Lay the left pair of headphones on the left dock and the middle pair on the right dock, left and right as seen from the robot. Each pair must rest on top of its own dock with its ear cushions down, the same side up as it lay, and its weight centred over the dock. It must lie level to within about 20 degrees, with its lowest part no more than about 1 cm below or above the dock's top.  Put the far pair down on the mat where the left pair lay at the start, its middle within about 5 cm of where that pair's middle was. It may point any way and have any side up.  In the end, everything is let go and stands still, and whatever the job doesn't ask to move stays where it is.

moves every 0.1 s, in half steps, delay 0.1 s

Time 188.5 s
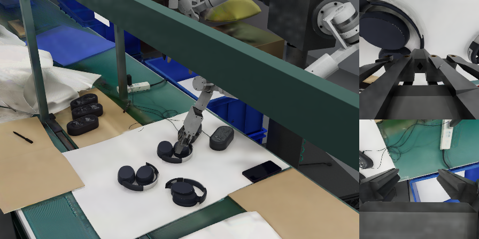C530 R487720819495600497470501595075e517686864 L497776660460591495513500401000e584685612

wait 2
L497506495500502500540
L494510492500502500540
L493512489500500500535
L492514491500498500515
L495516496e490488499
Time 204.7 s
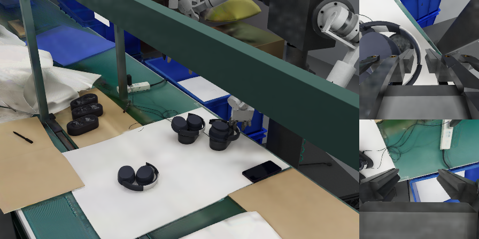C530 R487720819495600497470501595075e517686864 L570770703501585553600499498025e614701597

L497440489
L498440487
L500468494
L499494497
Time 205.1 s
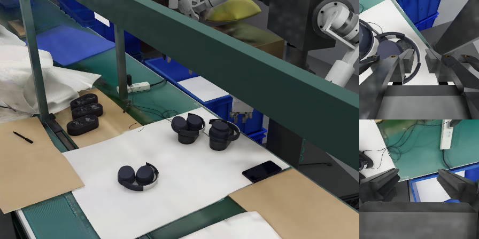C530 R487720819495600497470501595075e517686864 L569759701501584554600500498025e611698595

L500500500
hold
L491502495499500502500e501500498
L466506480497502509500e501496492
L439514461496504518500e503494484
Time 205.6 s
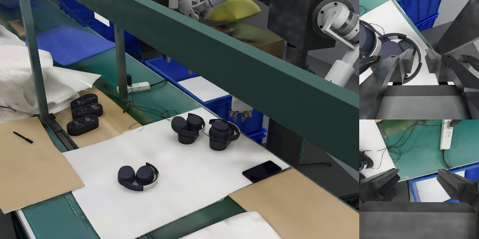C530 R487720819495600497470501595075e517686864 L567760699500585553600502497025e611698594

L413518439494504523500e505490478
L394518418491506528500e504488474
L386518405487508532500e505486472
L386516394487508534500e506486470
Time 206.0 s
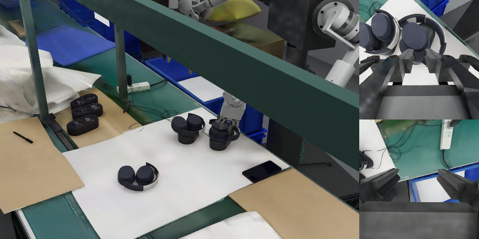C530 R487720819495600497470501595075e517686864 L545764684484586548597523490025e612696589

L392512388484510530500e508486471
L404508390482508528500e504486476
L418504403485506525500e505488478
L441504423488506517500e504490482
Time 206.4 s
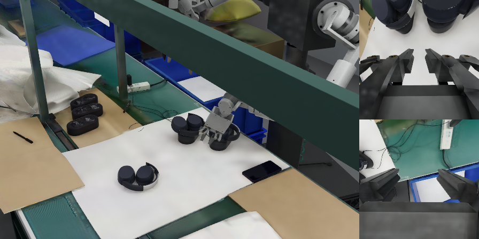C530 R487720819495600497470501595075e517686864 L523766660468586539588543479025e613693584

L465500453492502510500e501494492
L487500483e501498498
hold
hold
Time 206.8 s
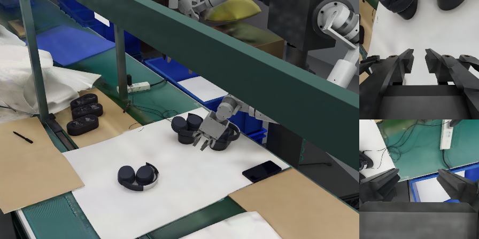C530 R487720819495600497470501595075e517686864 L520766655465586537586545477025e613692582

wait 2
L495500496497502501500e495498503
L478506489494506504500e490498505
L459512478488510511500e484498511
L441516468480514515500e476498515
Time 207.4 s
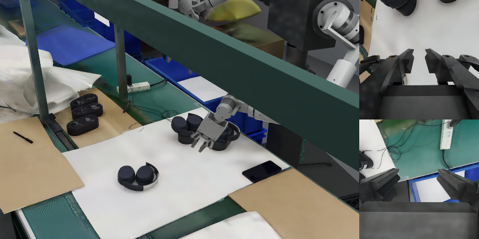C530 R487720819495600497470501595075e517686864 L515767651463587533584547472025e611691583

L428520457475518519500e470496520
L416520449472522520500e467494523
L414520442468526521500e461494527
L411518439461528521500e461490529
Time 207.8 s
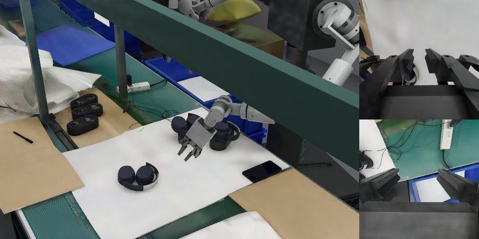C530 R487720819495600497470501595075e517686864 L498772640455586522569550447025e605690588

L412516435458530518500e456488532
L413512433456532517500e457486534
L418510435457532515500e460486531
L430506439458532511500e463484530
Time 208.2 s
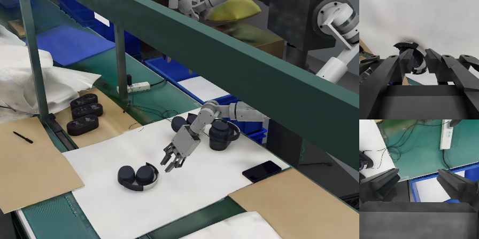C530 R487720819495600497470501595075e517686864 L480776625447585505546534418025e596688594

L437502441459532509500e465484530
L446498448460528508500e468486527
L454496455465524505500e470486526
L465496465472522503500e478488520
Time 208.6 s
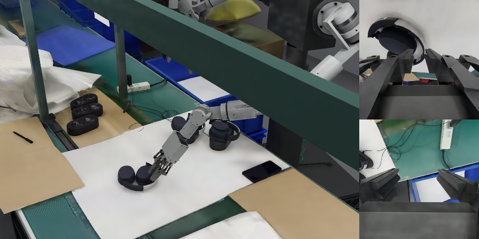C530 R487720819495600497470501595075e517686864 L468776612442581492523507403025e590685600

L475496475480516502500e485490514
L486498485489508501500e491494509
L495500496e496498505
hold
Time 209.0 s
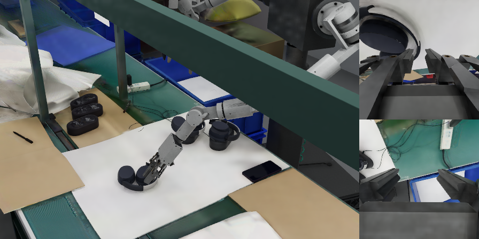C530 R487720819495600497470501595075e517686864 L466776610441580489517500402025e587683602

hold
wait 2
L494510498499498502508
L486518497499496504508
L489514501499498502506
